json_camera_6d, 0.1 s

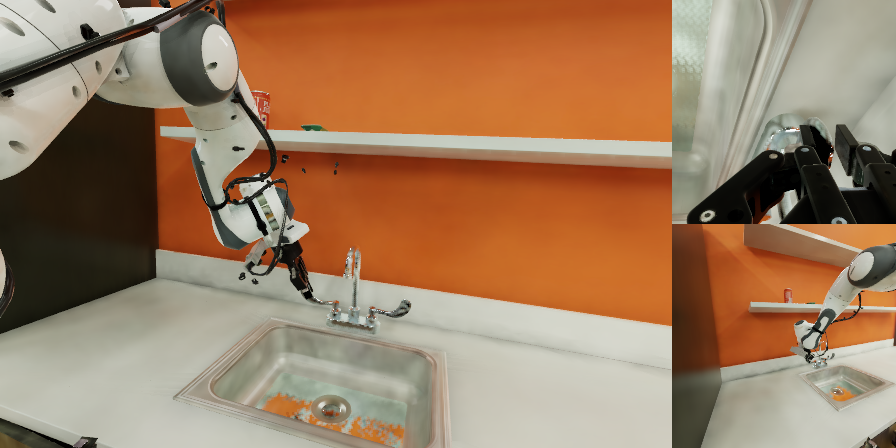R -78 188 915, 37 88 29, -5 -29 95, 23. Camera 424, 6 -99 -16
{"arm": {"position": [-0.078, 0.188, 0.915], "rotation": [-0.926, 0.373, 0.062, -0.053, -0.292, 0.955], "gripper": 0.023}}

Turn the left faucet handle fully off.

{"arm": {"position": [-0.079, 0.187, 0.919], "rotation": [-0.925, 0.367, 0.095, -0.017, -0.291, 0.957], "gripper": 0.024}}
